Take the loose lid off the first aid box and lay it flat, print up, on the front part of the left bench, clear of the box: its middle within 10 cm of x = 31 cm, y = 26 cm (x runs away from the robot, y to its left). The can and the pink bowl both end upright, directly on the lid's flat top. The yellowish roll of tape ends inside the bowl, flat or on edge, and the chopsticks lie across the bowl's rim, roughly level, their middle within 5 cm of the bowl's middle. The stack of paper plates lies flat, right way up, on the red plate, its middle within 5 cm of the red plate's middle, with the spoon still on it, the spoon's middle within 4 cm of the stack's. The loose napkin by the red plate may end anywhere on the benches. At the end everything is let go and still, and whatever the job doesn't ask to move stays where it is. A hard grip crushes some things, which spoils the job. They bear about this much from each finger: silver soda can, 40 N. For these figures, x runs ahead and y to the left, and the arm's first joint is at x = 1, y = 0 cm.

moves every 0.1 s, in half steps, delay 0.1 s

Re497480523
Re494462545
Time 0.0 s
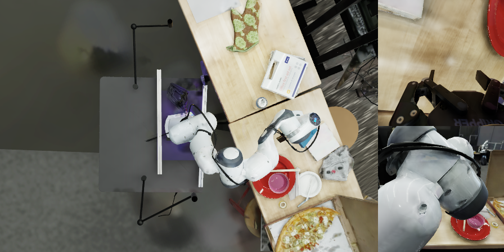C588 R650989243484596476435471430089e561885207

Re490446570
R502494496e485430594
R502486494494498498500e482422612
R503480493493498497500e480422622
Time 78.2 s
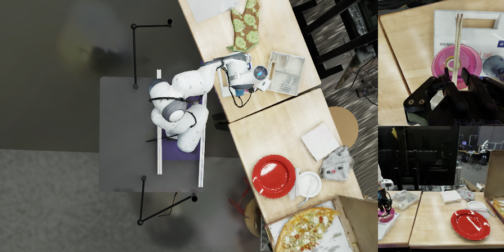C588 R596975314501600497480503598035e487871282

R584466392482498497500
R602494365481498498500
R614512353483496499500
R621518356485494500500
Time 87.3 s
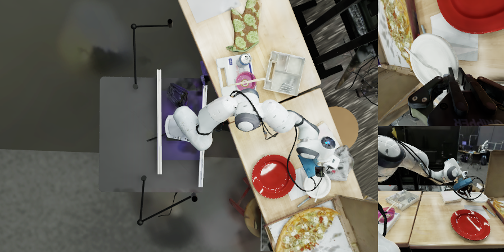C588 R692973188514583446479556580017e579890273

hold
R501504498
R503506499
R502506501
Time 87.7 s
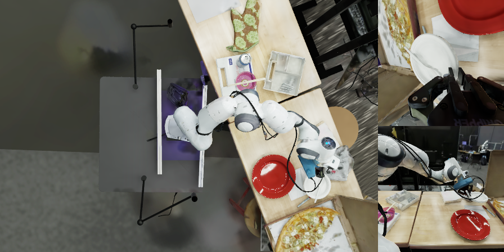C588 R692972188514583446478556580017e579889273

R502504501
hold
hold
hold
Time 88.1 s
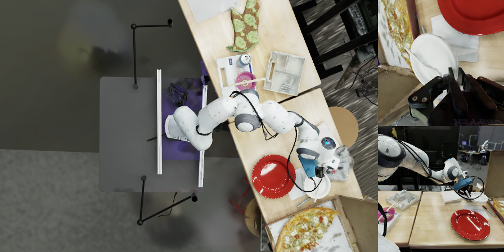C588 R692973188514583446478556580017e579889273

hold
R488498502
R476498505
R451498507
R428498510
R401496516
R384498522
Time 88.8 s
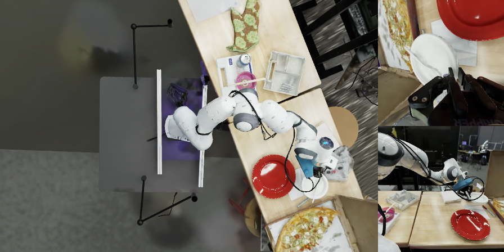C588 R687972188513583445477556580017e576887274

R369502526502502494490
R358508530505502493490
R354512530505502493490
R354514530507502494490e391442529
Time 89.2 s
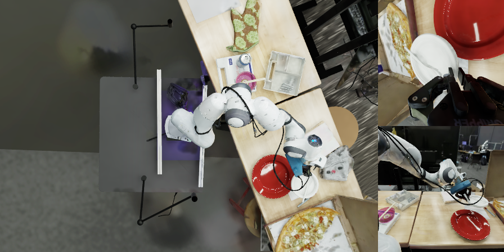C588 R671971189513582444477557579017e566879279

R356518531507500494490
R359520528505500493490
R373532526504500495490
R386542522
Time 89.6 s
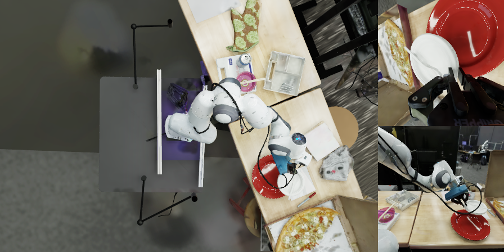C588 R653972193513583445479556580017e553873283

R410554516
R428560510
R447566506501500494490
R462570503501502494490
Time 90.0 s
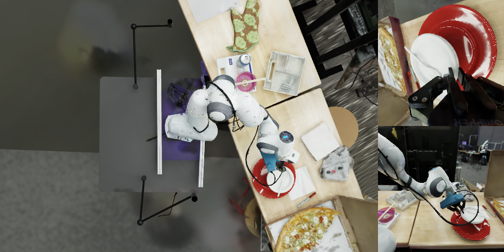C588 R641979195513583446477555580017e547871285

R477570503501502494490
R486564498501502494490
R491548496499504493490
R492534494499504493490
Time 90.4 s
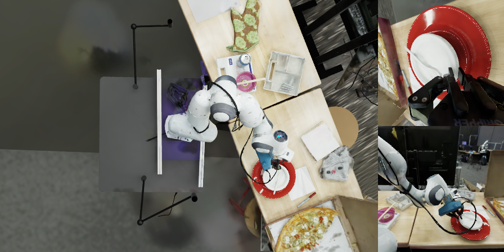C588 R638989196513584447476555580017e550872285

R492520494499504493490
R492510494498504495490
R492506494498504495490
R491504496498504495490
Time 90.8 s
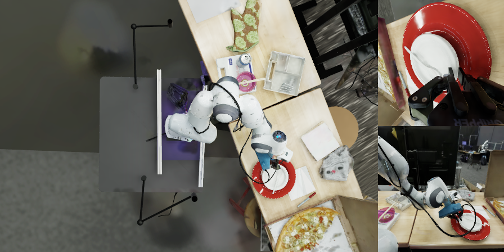C588 R638992196514584447476554580017e552873284

R492502494498504495490
R492502494498504495490
R492502494498504495490
R493500495
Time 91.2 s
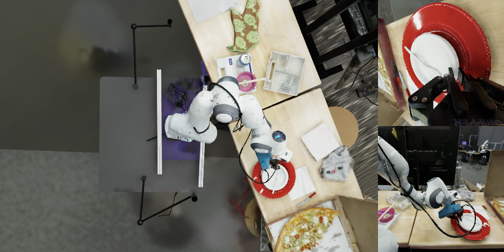C588 R638992196514584447478555581017e553873284

R495500496
R497498497
hold
hold
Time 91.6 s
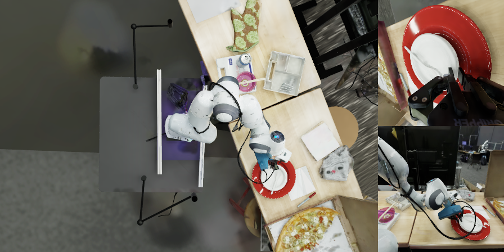C588 R637992195515583447480555581017e553873284

hold
R500498504
R500498504
hold
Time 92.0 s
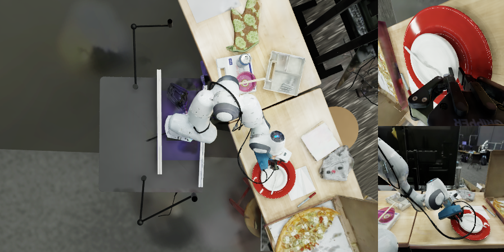C588 R637992195515583446480556580017e553874285

hold
hold
hold
hold
hold
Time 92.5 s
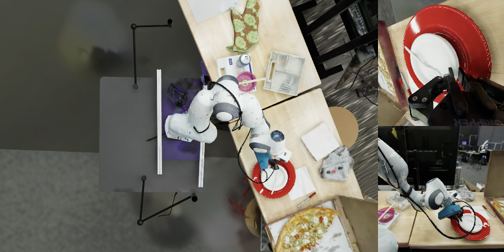C588 R637992195515583446480556580017e553874285

hold
hold
R499500502500500500514
R499500502500500500514
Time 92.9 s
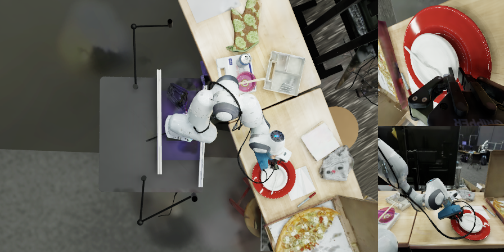C588 R637992195515583446480556580017e552874285

R499498502500500500514
R499498502502500501505
hold
R498498504
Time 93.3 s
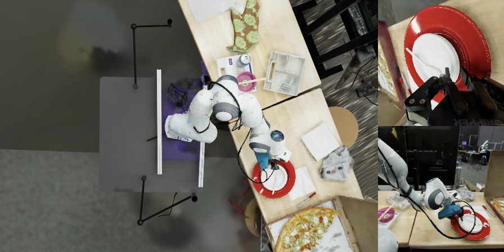C588 R637991195515583446480556580031e552874286

R496486514
R492470523
R489444535501500503530
R487422545501500503530
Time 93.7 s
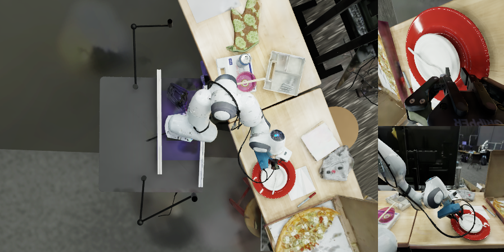C588 R637988196515583446480556580032e549873287

R487412545501498503527
R485408539501498503519
R484426528498498504510
R484444517
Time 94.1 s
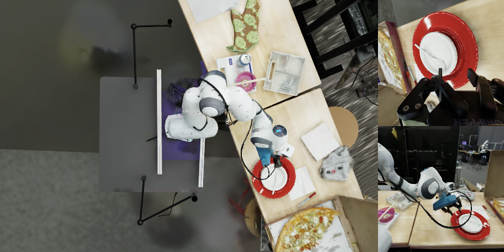C588 R636975203516583447481556581060e537871291

R487468505
R488486497499498506500
R490496493499498506500
R490502493501498507500
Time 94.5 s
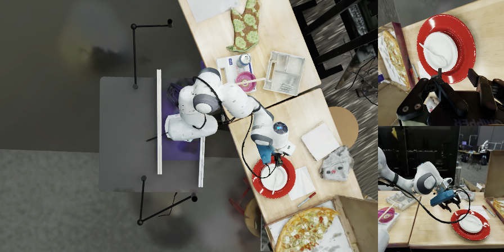C588 R635970205517582446481557580061e531871293

R491504496501498507500
R493504497501498507500
R494502498
hold
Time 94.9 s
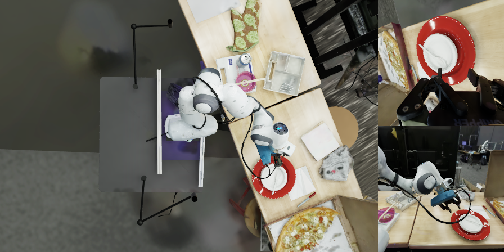C588 R634970205515583446480556580061e531871293

hold
R502498496
R503498497
R503498497
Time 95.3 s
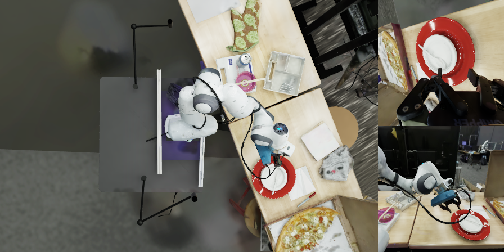C588 R634970205515583446479555580061e531871293

R503498497
hold
hold
hold
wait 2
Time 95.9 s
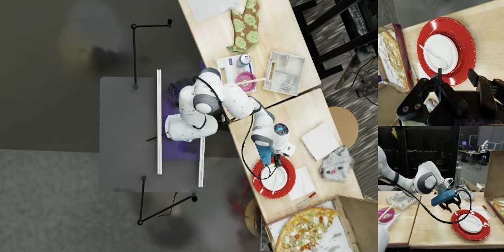C588 R634970204514583446479556580061e531871293

hold
hold
hold
hold
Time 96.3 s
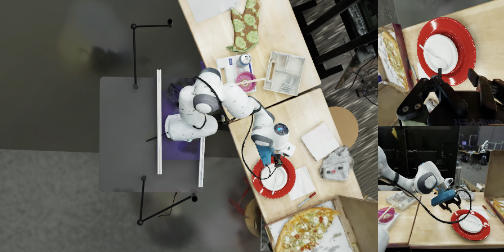C588 R634970204514583446479556580061e531871293

hold
hold
hold
hold
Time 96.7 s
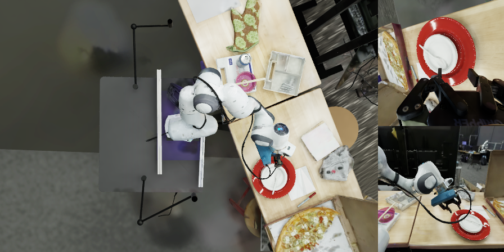C588 R634970205514583446479556580061e531871293

hold
hold
hold
hold
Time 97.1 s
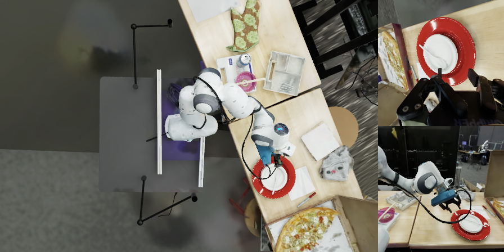C588 R634970205514583446479556580061e531871293

done
